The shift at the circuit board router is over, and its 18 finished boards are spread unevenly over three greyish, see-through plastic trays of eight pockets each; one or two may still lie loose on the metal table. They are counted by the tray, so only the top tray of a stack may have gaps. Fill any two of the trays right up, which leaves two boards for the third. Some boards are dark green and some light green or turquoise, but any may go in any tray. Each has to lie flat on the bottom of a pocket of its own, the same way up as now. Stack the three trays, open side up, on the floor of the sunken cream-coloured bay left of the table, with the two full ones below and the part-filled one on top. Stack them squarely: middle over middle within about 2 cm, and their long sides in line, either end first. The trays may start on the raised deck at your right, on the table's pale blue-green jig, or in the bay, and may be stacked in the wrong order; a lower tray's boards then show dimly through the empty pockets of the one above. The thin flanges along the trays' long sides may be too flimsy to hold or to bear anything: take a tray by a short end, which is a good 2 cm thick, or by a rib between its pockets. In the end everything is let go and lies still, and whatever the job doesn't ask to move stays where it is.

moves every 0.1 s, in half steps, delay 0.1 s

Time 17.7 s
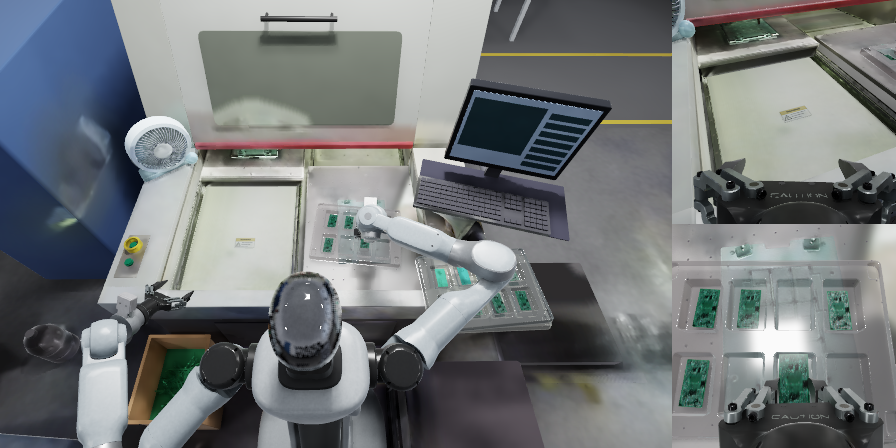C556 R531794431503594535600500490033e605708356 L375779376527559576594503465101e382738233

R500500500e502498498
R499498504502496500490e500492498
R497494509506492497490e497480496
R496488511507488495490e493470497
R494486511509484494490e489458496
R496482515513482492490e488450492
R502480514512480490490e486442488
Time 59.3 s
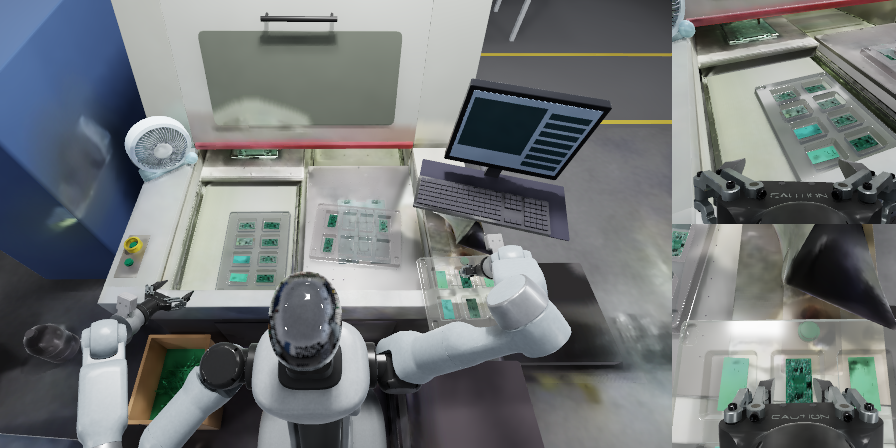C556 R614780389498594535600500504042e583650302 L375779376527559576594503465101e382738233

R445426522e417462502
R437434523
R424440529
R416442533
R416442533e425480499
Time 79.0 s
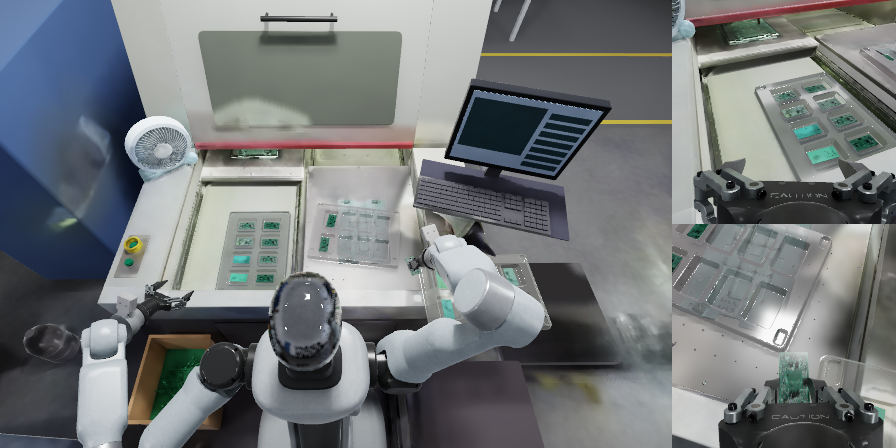C556 R569779394491593536596499527033e571645303 L375779376527559576594503465101e382738233

R502498487e496498489
R501500496
hold
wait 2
R515494505502500502490e507502495
R550478522509504503490e522508486
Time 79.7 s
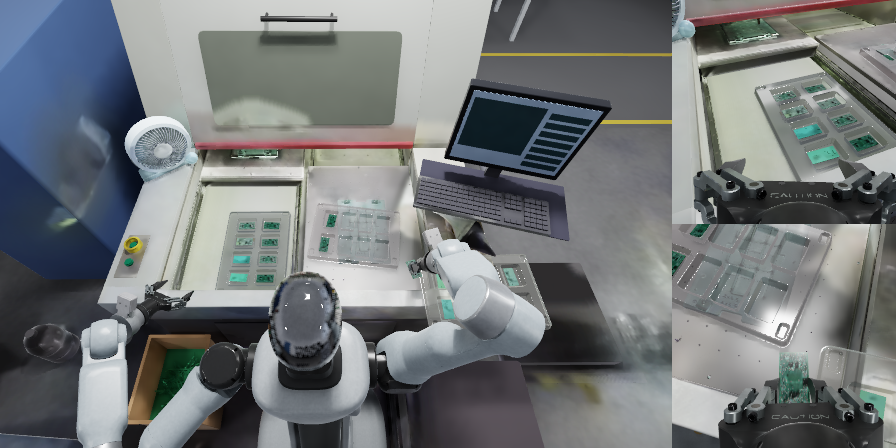C556 R570778391490593536596500527033e571645299 L375779376527559576594503465101e382738233

R605460541515508504490e543518476
R657452540517512503490e560528469
R704456519516518501490e569536464
R732474482512520498490e574546461
R741500440504520497490e577552462
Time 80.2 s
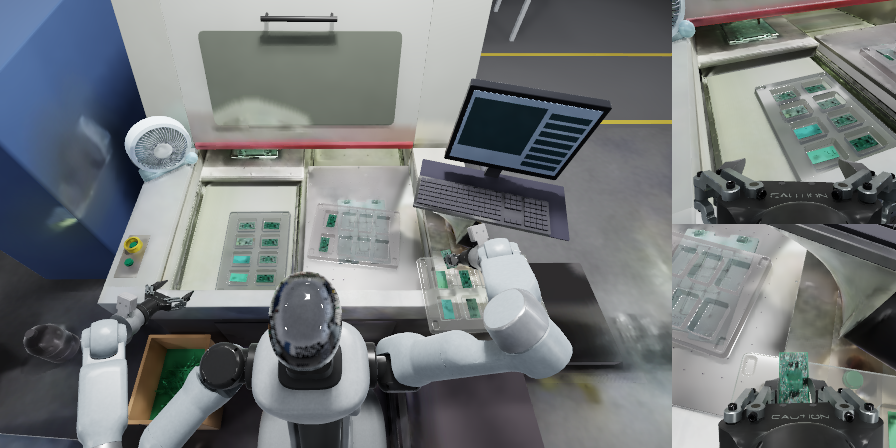C556 R604770396492588547598499519033e583651293 L375779376527559576594503465101e382738233

R733528403496520499490e574556469
R706546379490518500490e567556474
R665554374486514500490e555552480
R620548394486510500490e540542485
R570530433492508499490e525526492
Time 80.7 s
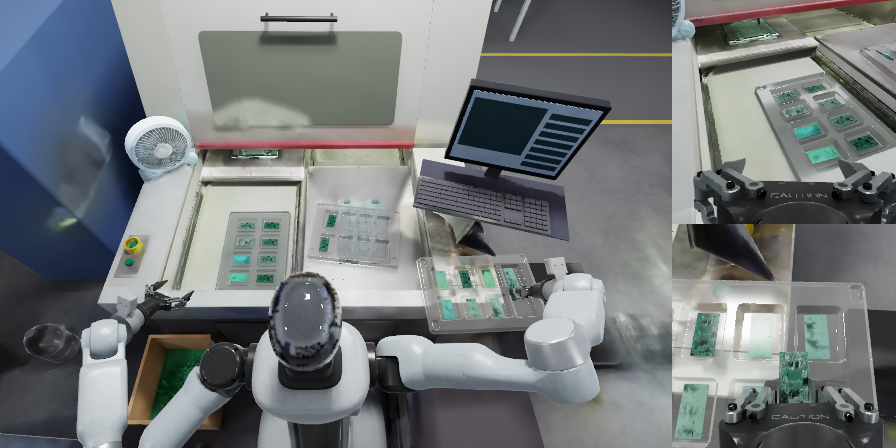C556 R653779369497592540600500507033e598663286 L375779376527559576594503465101e382738233

R530510474e508510497
R507502495
hold
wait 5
R500508500
R502514498
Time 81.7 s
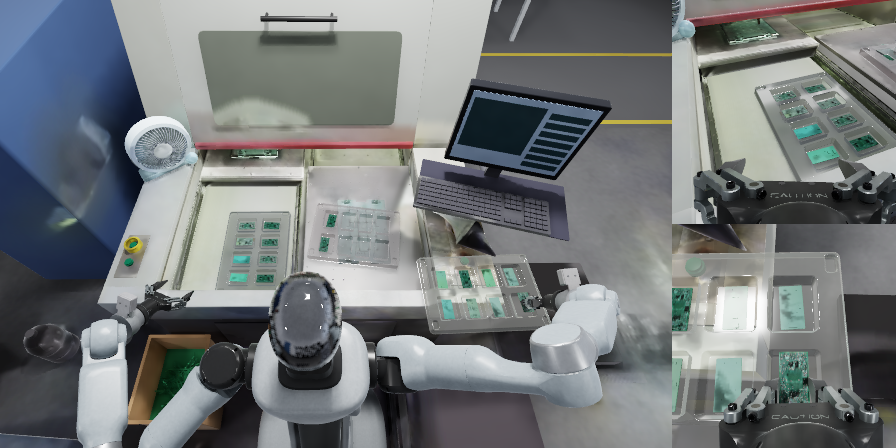C556 R659782363499593538600500504033e601666285 L375779376527559576594503465101e382738233

R502522498
R502526500
R498524500
R498522500
R500516500
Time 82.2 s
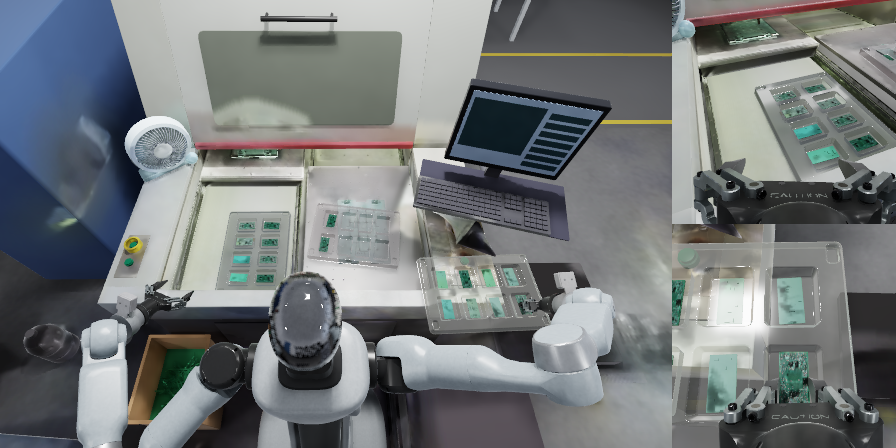C556 R660787363499593538600500504033e603668286 L375779376527559576594503465101e382738233

R498512498
R500506498500498500514
R498502500500498500512
R500500500500500500511
hold
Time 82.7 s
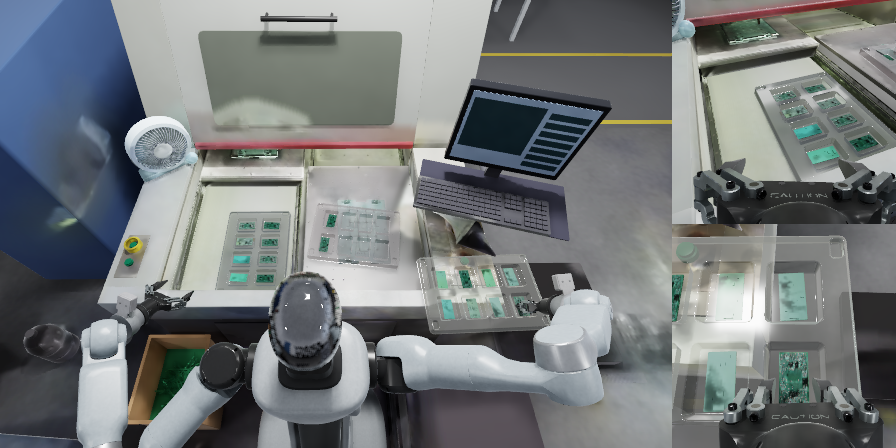C556 R659790363498593538600500505043e604669286 L375779376527559576594503465101e382738233

hold
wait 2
R500490502
R500480502
R500466502500500500491
R502460502500500500491
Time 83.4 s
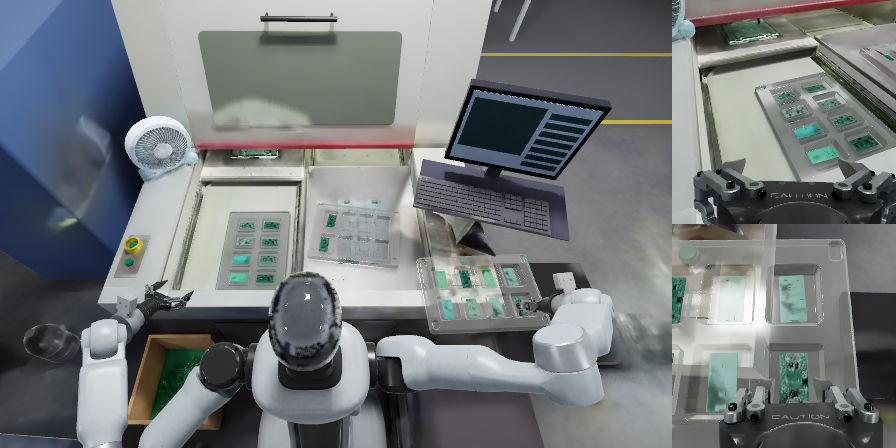C556 R659787362498593538600500505043e603668286 L375779376527559576594503465101e382738233

R502474502500500498494
R502492502
hold
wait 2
R492500499502500500500e497500492
R474496501508500501500e490498467
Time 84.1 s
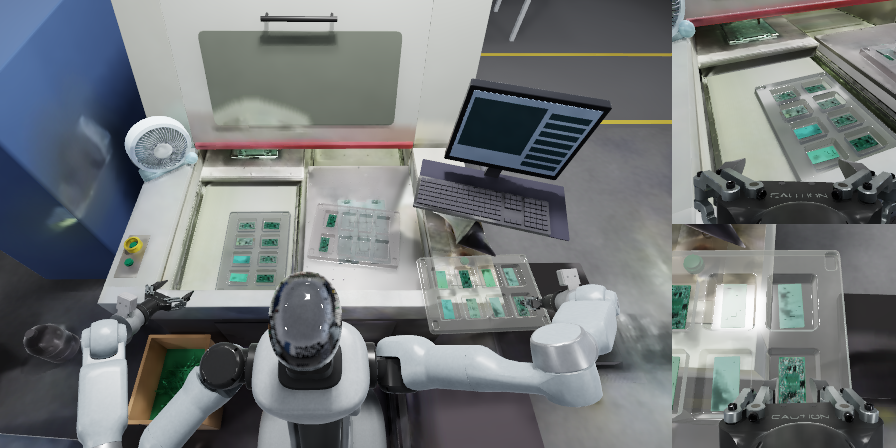C556 R660783363499593538600499505036e601667284 L375779376527559576594503465101e382738233

R445492501518498501500e478500435
R422492506527498501500e470508408
R400492509531498503500e465518394
R389488515533498504500e463528391
R390486521531500505500e466536398
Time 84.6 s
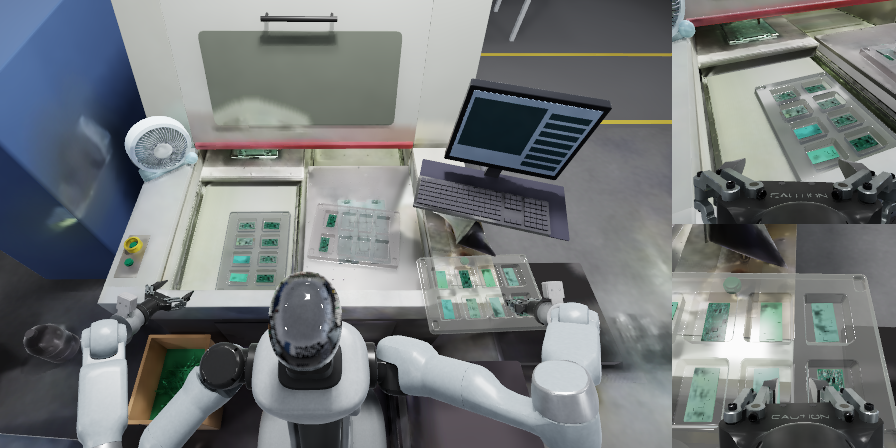C556 R644780364499583555600498505036e595668267 L375779376527559576594503465101e382738233

R404486521527500505500e472536420
R434490516519498505500e481526450
R472496505507500503500e492512479
R494498501
hold
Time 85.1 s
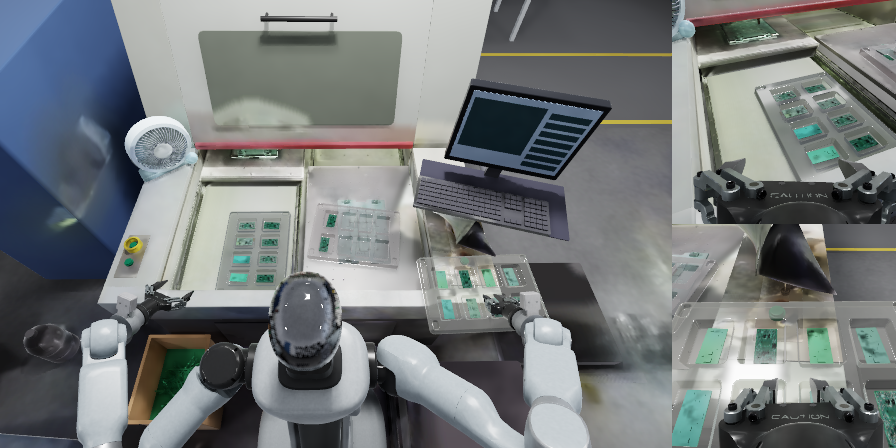C556 R628778368497573568600500504036e590674252 L375779376527559576594503465101e382738233

hold
hold
R498506500
R496514503
R496536501
R496548501
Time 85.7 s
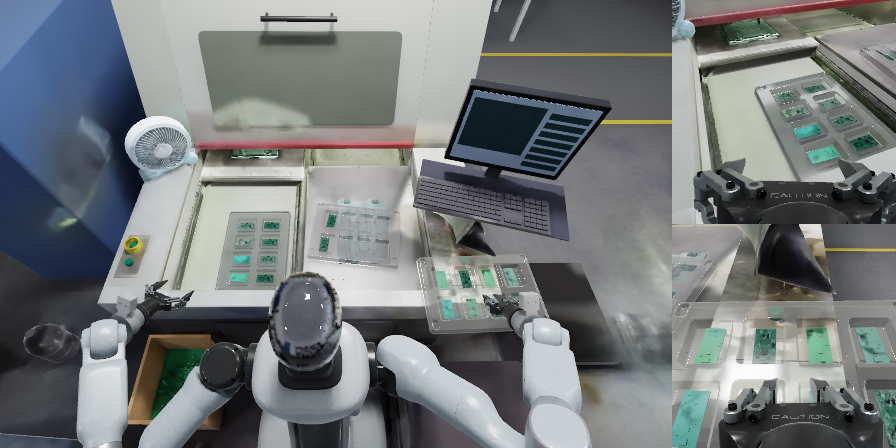C556 R628780368498573568600499504036e591675252 L375779376527559576594503465101e382738233

R496540499
R498526498
R500522500
R500518500
R500512498
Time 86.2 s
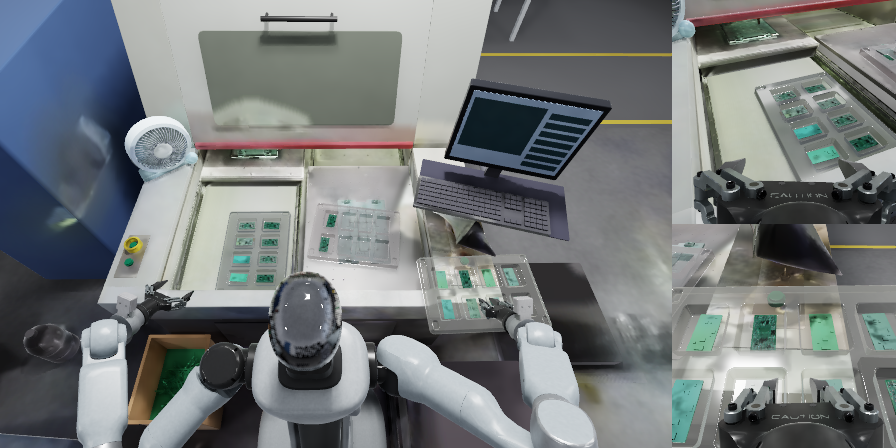C556 R628787368497573568600500504036e595677254 L375779376527559576594503465101e382738233

R500508498500500500464
R500504500500500500464
R498502500500498500476
R498502500500498500479
R500502500500500500479
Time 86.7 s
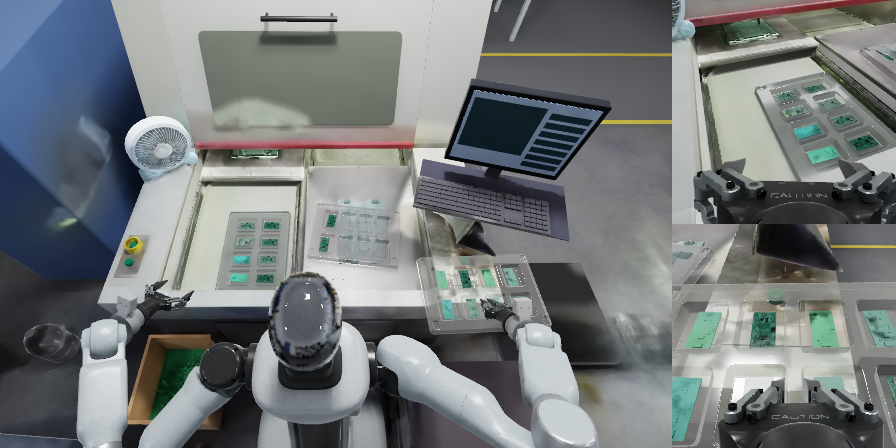C556 R628788368497573568600500504021e595678254 L375779376527559576594503465101e382738233

R500502500500500500479
R500492500
R500482500
R500470500
R500466502
R500478502
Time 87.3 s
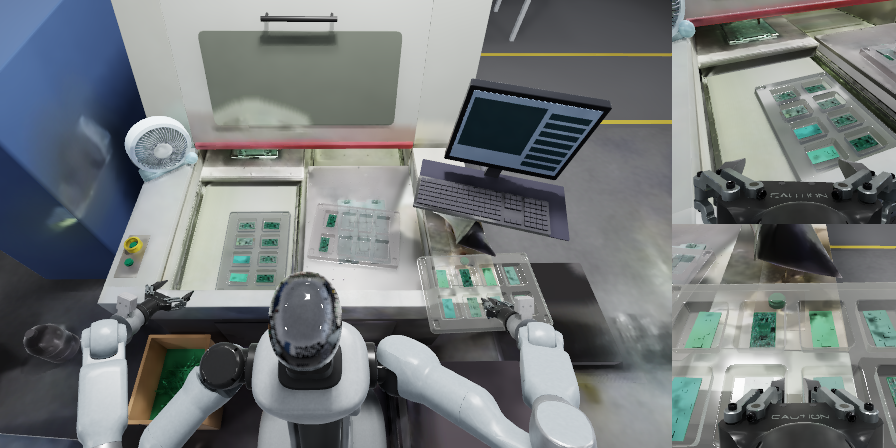C556 R628785368497573568600500504021e594677253 L375779376527559576594503465101e382738233

R500490502
hold
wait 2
R499496470500494500490
R496496440500488500490
R505498434500492500490
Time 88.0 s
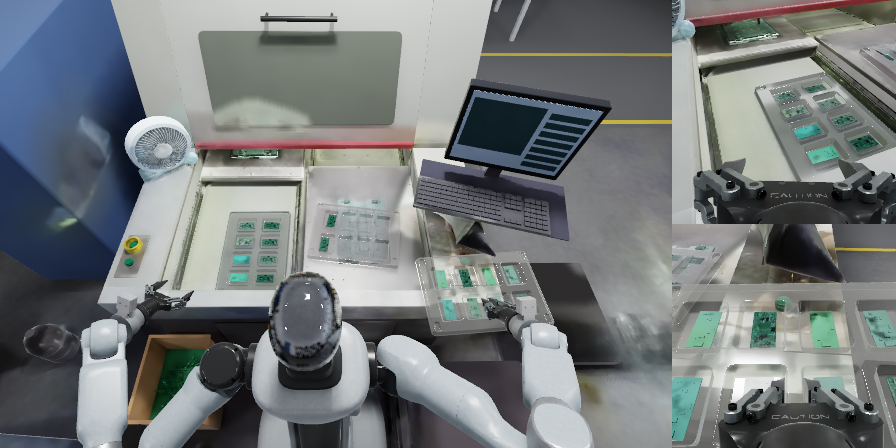C556 R626783364494573568600500508021e591675252 L375779376527559576594503465101e382738233

R501490437500490500490
R495486434500486498490
R498484429502486498490
R500490453502490500490
R497482462500490500490
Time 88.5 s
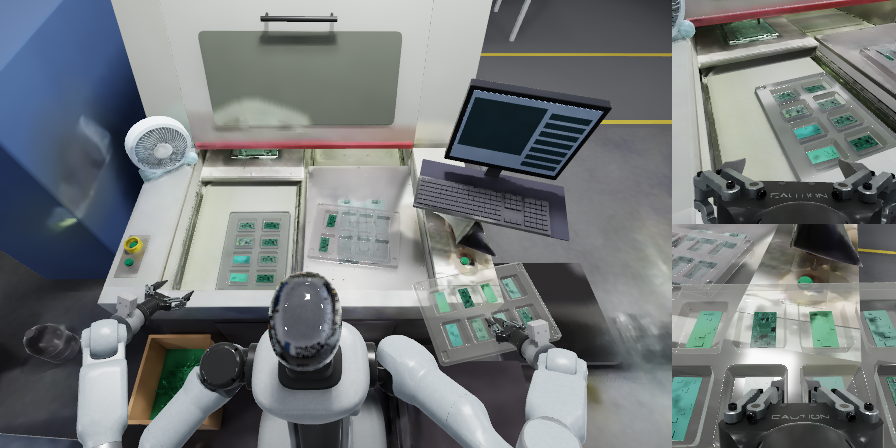C556 R625780348486573567598500520021e583673246 L375779376527559576594503465101e382738233

R483470458500482500490
R475456464500478498490
R467448475500476498490
R455450500502474498490
R449458513500472498490
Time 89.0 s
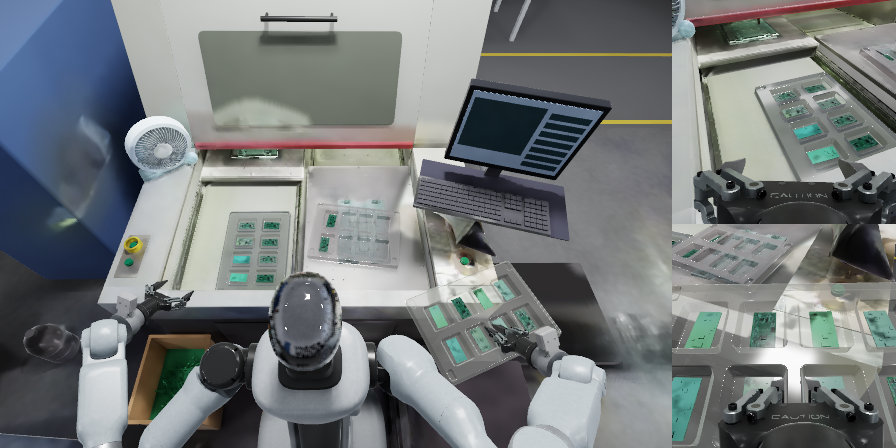C556 R617771340474573563592500538021e577671244 L375779376527559576594503465101e382738233

R440472529500470500490
R442484539500472500490
R442490539500474500490
R442494539500474500490
R440496543500474500490
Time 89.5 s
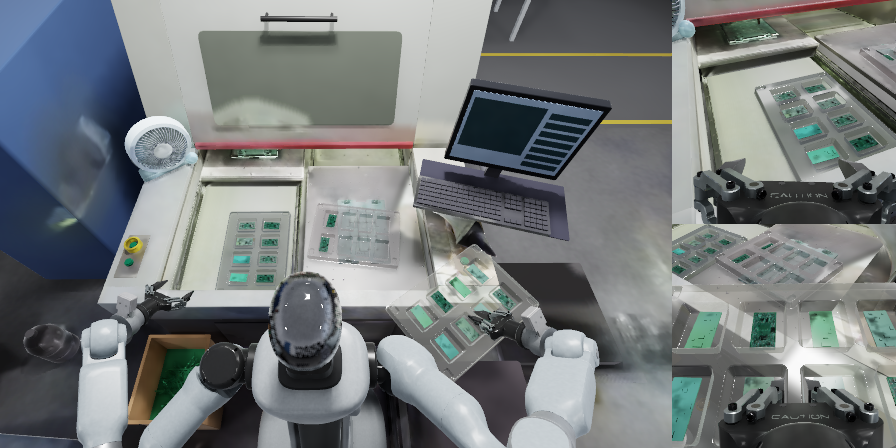C556 R603765347460573555581500559021e580670247 L375779376527559576594503465101e382738233

R439498545500474500490
R462500527500484500490
R462502527500486500490
R452502537500482498490
R439502543498478500490
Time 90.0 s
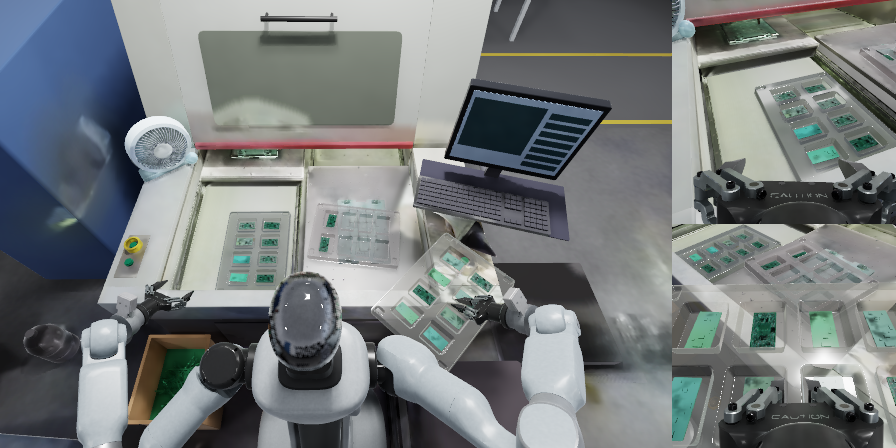C556 R591765357451573548569499572021e586670252 L375779376527559576594503465101e382738233

R458502528498484500490
R458502530500486500490
R450504537500484500490
R438506541500480500490
R462504527500488500490
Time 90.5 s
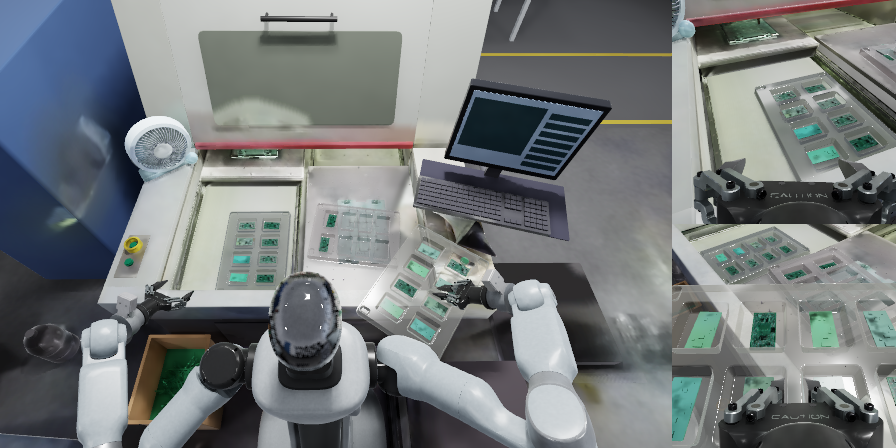C556 R578765366445574539557500582021e594672260 L375779376527559576594503465101e382738233

R462504525500490500490
R451506535500488500490
R436506540500482500490
R460504525500488500490
R460504525500490500490
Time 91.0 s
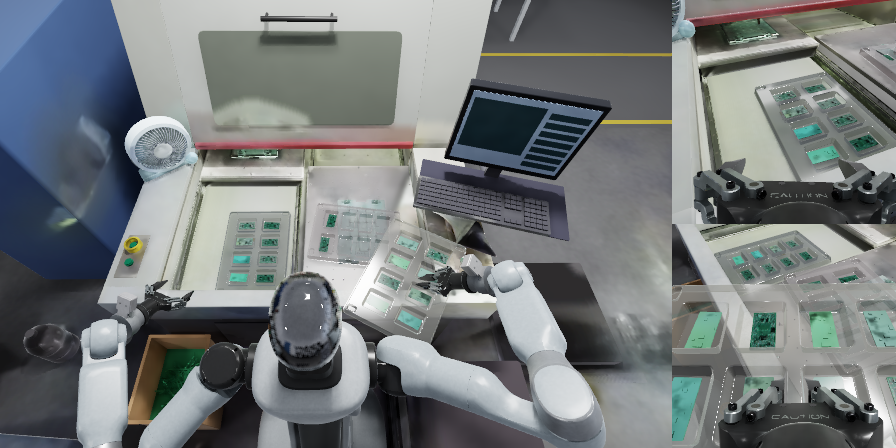C556 R567766374441574533548499588021e602674269 L375779376527559576594503465101e382738233

R449506533500490500490
R437506537500486500490
R457506524500490500490
R457506524500492500490
R447508532500490500490
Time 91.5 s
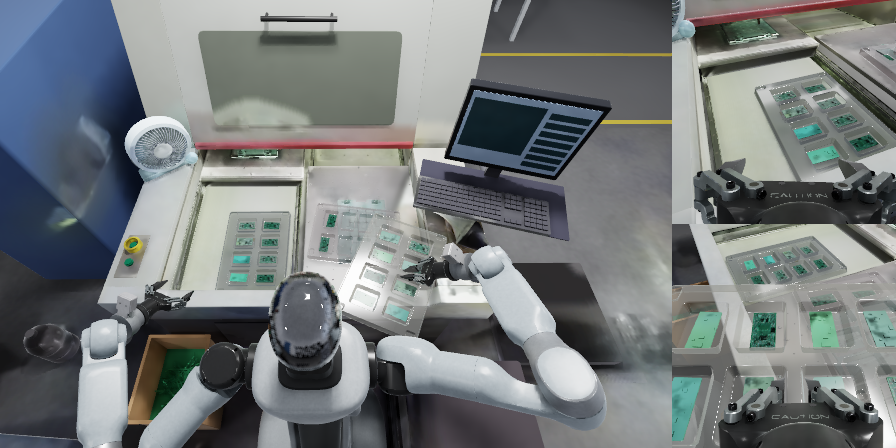C556 R555768381438574527540499592021e609679278 L375779376527559576594503465101e382738233

R435506534500488502490
R455504524500492502490
R458506526500492500490
R447508534500492500490
R435506536500490500490
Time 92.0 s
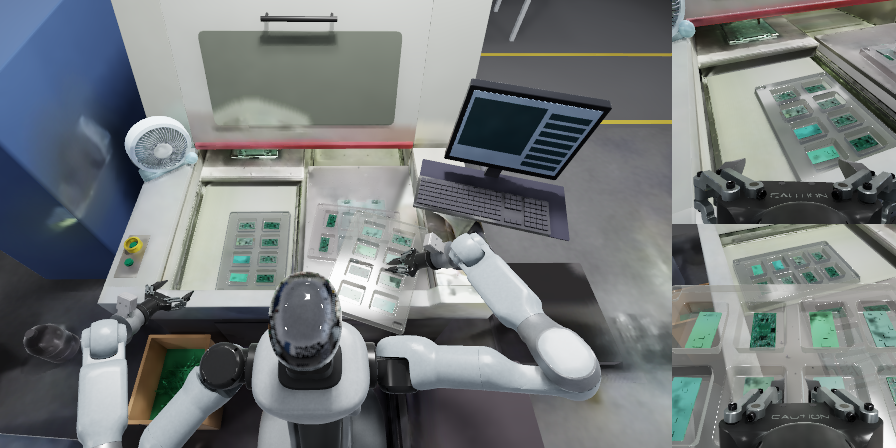C556 R542769388436574522533500594021e616685291 L375779376527559576594503465101e382738233

R435508534500490500490
R435508534502490502490
R436510531500492502490
R436510531498492500490
R436512531500492498490
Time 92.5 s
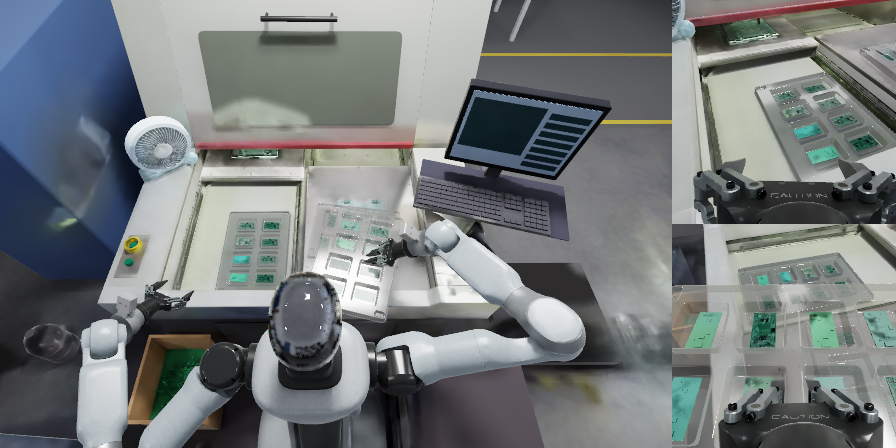C556 R525771397434573518525499597021e618689310 L375779376527559576594503465101e382738233

R436514531500492498490
R461508519
R461508521500496500490
R446508530500494502490
R436510531500492500490
